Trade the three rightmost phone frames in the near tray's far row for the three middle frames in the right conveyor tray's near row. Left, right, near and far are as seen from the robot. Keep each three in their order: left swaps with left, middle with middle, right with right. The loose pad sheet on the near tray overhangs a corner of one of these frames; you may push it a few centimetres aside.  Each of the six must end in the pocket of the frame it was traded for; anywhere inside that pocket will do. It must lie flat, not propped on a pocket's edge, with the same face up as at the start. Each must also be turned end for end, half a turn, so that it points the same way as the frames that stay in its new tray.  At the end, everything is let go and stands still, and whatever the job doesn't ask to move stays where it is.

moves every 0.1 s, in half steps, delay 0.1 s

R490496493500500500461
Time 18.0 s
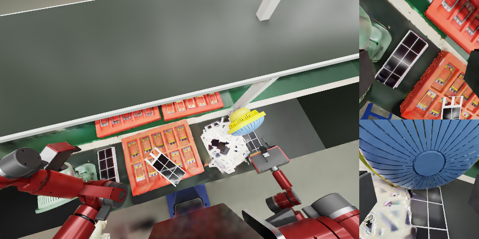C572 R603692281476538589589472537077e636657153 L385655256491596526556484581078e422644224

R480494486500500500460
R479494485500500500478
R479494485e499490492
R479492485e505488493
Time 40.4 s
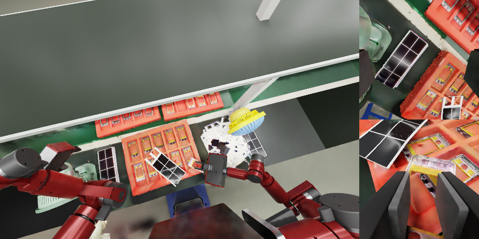C572 R524702248422561516520500598020e633685206 L385655256491596526556484581078e422644224

R506522495500502500507
R505522496498500499507
R504528498498500499507
R501522498500500500507
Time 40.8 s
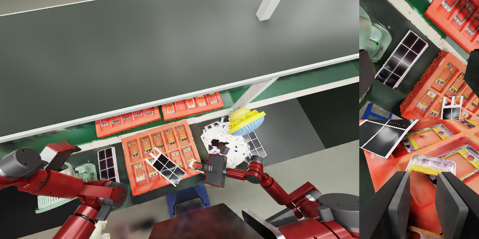C572 R524707248422561516520500598020e635684204 L385655256491596526556484581078e422644224

R501514498500500500507
R500506500500500500496
hold
hold
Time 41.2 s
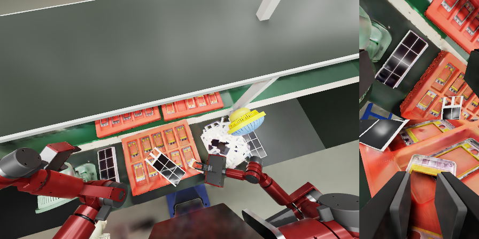C572 R524710248422561516520500598018e636684203 L385655256491596526556484581078e422644224

hold
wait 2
R500494500
R500488500
R500488500
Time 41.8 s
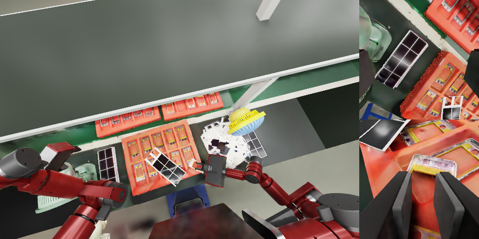C572 R525709247422561516520500598018e635684203 L385655256491596526556484581078e422644224

R500490500e490502490
R499482502500500500537e486502492
R500474500500500500537
R499470502500500500519
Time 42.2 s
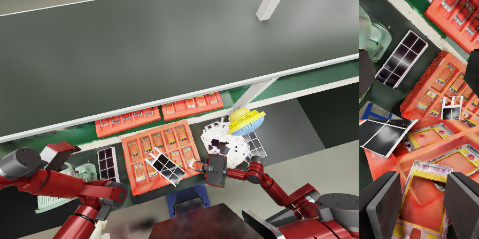C572 R525706247423561515520500598044e634684202 L385655256491596526556484581078e422644224

R499480502
R499478502
R500474500
R499472502
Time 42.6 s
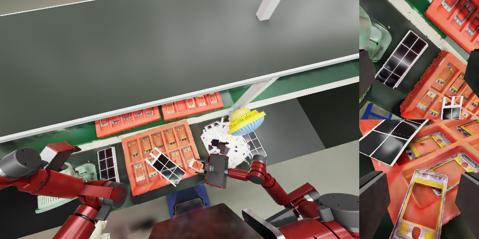C572 R525701247423562515520500598054e632685204 L385655256491596526556484581078e422644224

R499480502
R499490502e490502490
Re494500488
hold
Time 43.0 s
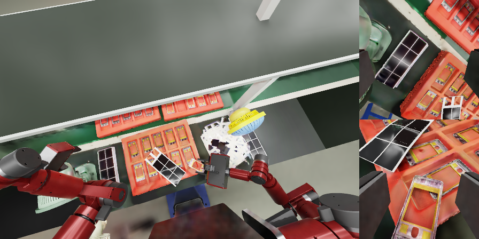C572 R525697248423561516520500598055e630685204 L385655256491596526556484581078e422644224

hold
hold
R498502503e498500499
R491504513e491502506
R482508526e481504516
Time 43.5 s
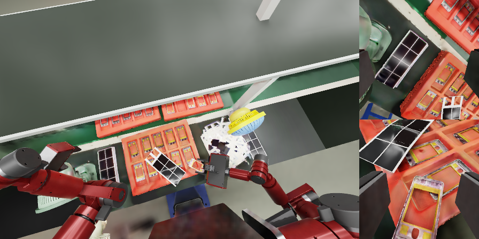C572 R524698248423561515520500598055e628686204 L385655256491596526556484581078e422644224

R472510537499500502500e472506527
R464512545e464506534
R455512554498500503500e456504542
R447510558498498503500e447502551
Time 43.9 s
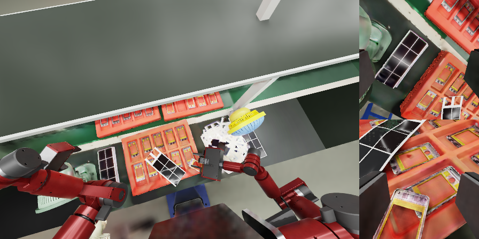C572 R518701257422561515520502598055e622686211 L385655256491596526556484581078e422644224

R439510560497496500500e438498557
R432508560497496500500e433492561
R427504556497494500500e432486562
R423502551497492500500e429478563
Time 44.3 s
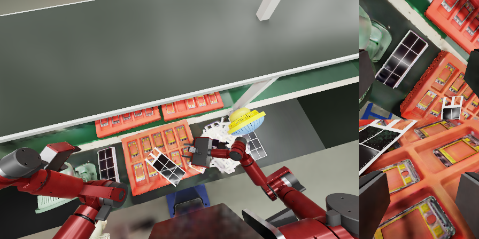C572 R504704270422561511517504598054e609685223 L385655256491596526556484581078e422644224

R420498549500490500500e428472562
R418496540500488497500e426464561
R421494533501488496500e428458557
R424492525502488494500e432454552
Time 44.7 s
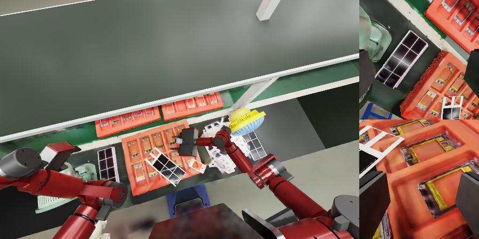C572 R488705279422563504510505599054e593679236 L385655256491596526556484581078e422644224

R429492518502488494500e434450546
R436492514503486492500e438448540
R445494508503488492500e442448535
R452494506503490492500e449450528
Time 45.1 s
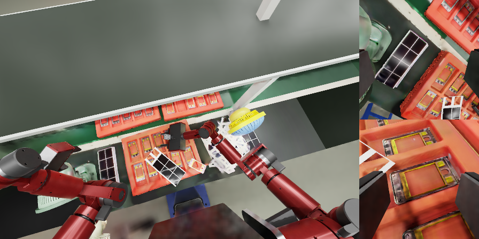C572 R474705283426567498501504600054e580669245 L385655256491596526556484581078e422644224

R459496503504490491500e454450524
R467496502504490491500e460454519
R476498500504492491500e466462513
R483496500505494493500e474470509
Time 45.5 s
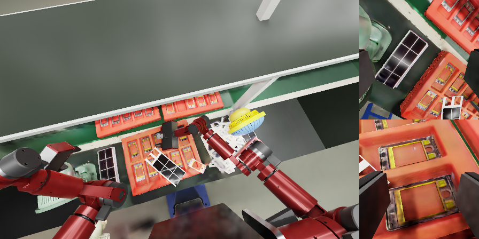C572 R466705284431572494494502600054e571659250 L385655256491596526556484581078e422644224

R487498501503496495500e484480506
R493500500e491488503
Re497496500
hold
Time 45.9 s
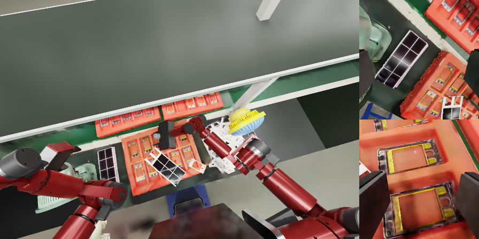C572 R464705284434574494491500600054e567655251 L385655256491596526556484581078e422644224

hold
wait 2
R503512500500500500467
R506522499500500500467
R507528497500500500484
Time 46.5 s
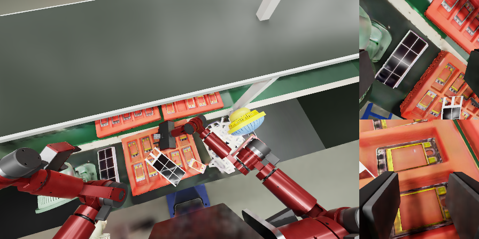C572 R464706284433574494491500600031e567656250 L385655256491596526556484581078e422644224

R506520499
R503518500
R500524500
R501522498
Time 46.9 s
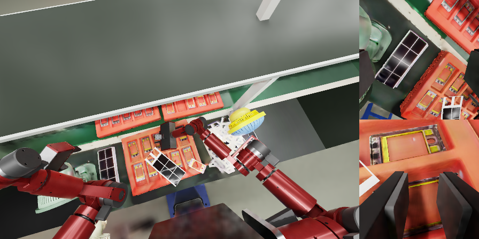C572 R465711284433574494491500600023e568657250 L385655256491596526556484581078e422644224

R501514498
R500510500
R498506499500500500506
R500504500500500500506
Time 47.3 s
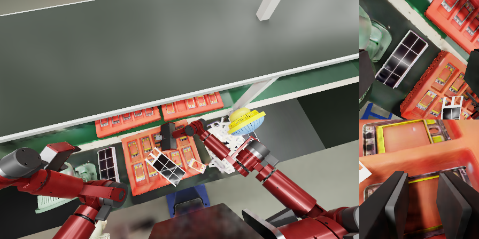C572 R465714283433574494491500600024e567657249 L385655256491596526556484581078e422644224

R500502500500500500512
R500502500500500500511
R501496498506500502507
R501492498512500504507
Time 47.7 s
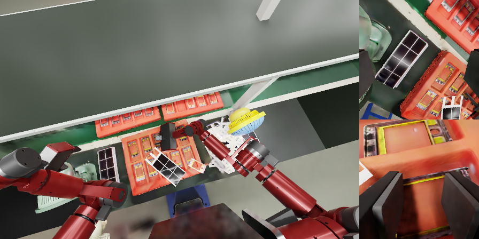C572 R465714283433574495492499600031e568658248 L385655256491596526556484581078e422644224

R504492498520500507507e520540465
R503488495526500508507e524548456
R500490500516500509507
R499494509511500505507
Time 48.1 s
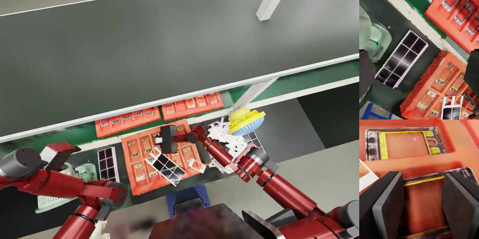C572 R465711283429570506492483598031e571665243 L385655256491596526556484581078e422644224

R497488515508500503507
R496484517504500501507
R495486514503500500507
R498482506500500500507
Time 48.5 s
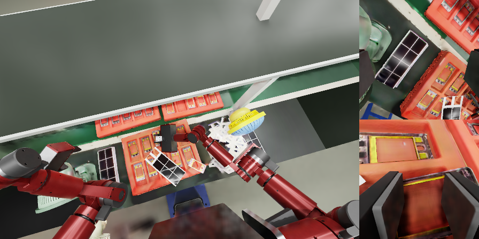C572 R464708286428569510492478597031e572665243 L385655256491596526556484581078e422644224

R499474504500500500507
R499476504500500500507
R499478502500500500507
R499476502502500501507
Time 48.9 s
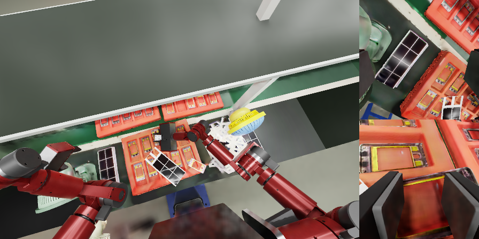C572 R464704286428569509492479597031e571664244 L385655256491596526556484581078e422644224

R500486503502500501507
R502498501500500500507
R500500500500500500507
R500500500500500500507
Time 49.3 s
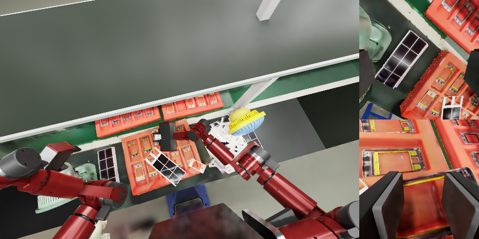C572 R464701287428569510492478597031e572664245 L385655256491596526556484581078e422644224

R506500499498502499507e503502500
R513498495496504499507e511512495
R528498488492506501507e522524489
R543500481489508502507e534534482
R556502476487510501507e542540478
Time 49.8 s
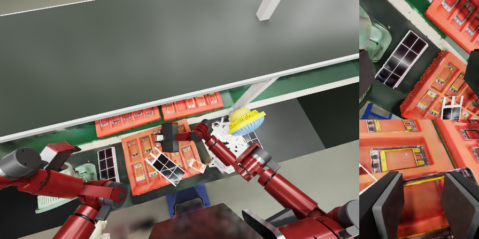C572 R468701284428569509496483598031e575667243 L385655256491596526556484581078e422644224

R568504469487512498507e548542473
R574508467488514496507e553542466
R580508463488514496507e553540462
R581508461488514496507e553536462
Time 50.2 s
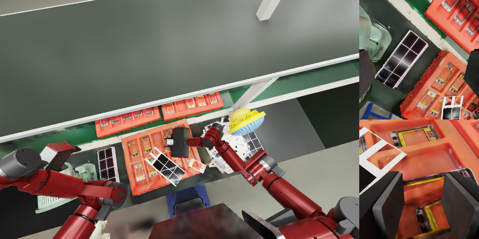C572 R483701277430571509505493600031e585675237 L385655256491596526556484581078e422644224

R575510462491512496507e551530462
R566508465495510494507e543524466
R551506472495510494507e532516476
R530504485497506498507e520510485
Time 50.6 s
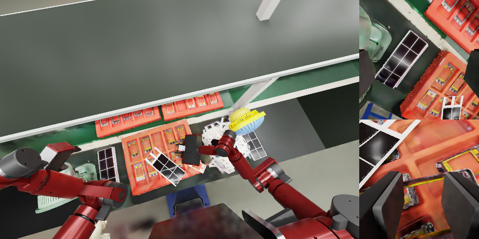C572 R498702269433574510514499599031e594681230 L385655256491596526556484581078e422644224

R511502495500502500507e507504493
R501502498500500500507
R500500500500500500507
R500500500500500500507
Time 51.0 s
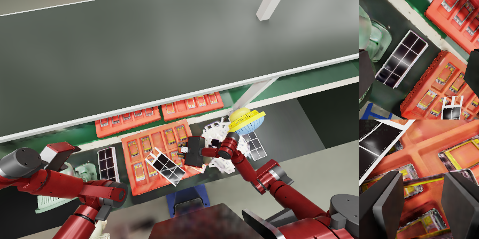C572 R500702268434574511516500599031e597683228 L385655256491596526556484581078e422644224

R500500500500500500507
R502512501500498500507
R503524502498498499507
R504524501498500499507
R502520501500500500507
R500522500500500500507
